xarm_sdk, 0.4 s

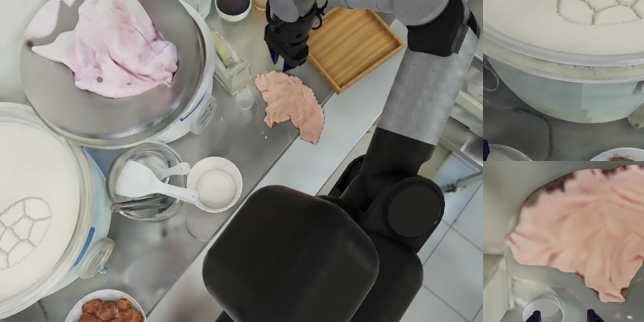R 326 -447 143, 0 1 -100, -99 17 0, 30. L 346 404 300, 76 -33 -57, -41 -91 -2, 103. Camera 117 -4 1072, 14 -19 -97, -80 -60 0
right.set_servo_cartesian([325.7, -447.3, 142.8, -180.0, 0.3, -99.6])
right.set_gripper_position(251)
left.set_servo_cartesian([346.1, 403.9, 299.8, -178.4, -55.5, -25.6])
left.set_gripper_position(850)

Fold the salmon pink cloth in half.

right.set_servo_cartesian([343.8, -462.4, 91.8, -179.9, 0.0, -110.7])
right.set_gripper_position(246)
